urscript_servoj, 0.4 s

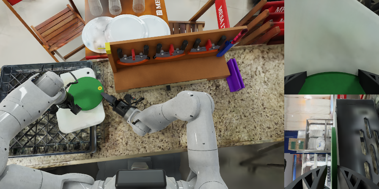R joints 8 -92 -58 -103 -140 -25 68, 402 191 112, 59 81 0, 0 0 -100, 14. L joints -69 -59 95 -110 79 -40 31, 349 329 119, -1 -1 -100, 64 77 -1, 76. Camera 137 4 974, 30 -1 -95, 0 -100 1
servoj([0.1346, -1.5976, -1.0067, -1.8035, -2.4513, -0.4410, 1.1787]) # right
rq_move(216) # right
servoj([-1.2071, -1.0244, 1.6568, -1.9286, 1.3791, -0.6967, 0.5397]) # left
rq_move(39) # left

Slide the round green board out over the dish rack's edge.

servoj([0.1356, -1.5982, -1.0067, -1.8020, -2.4503, -0.4386, 1.1782]) # right
rq_move(218) # right
servoj([-1.1613, -1.0860, 1.6265, -1.9064, 1.3086, -0.6803, 0.5247]) # left
rq_move(40) # left
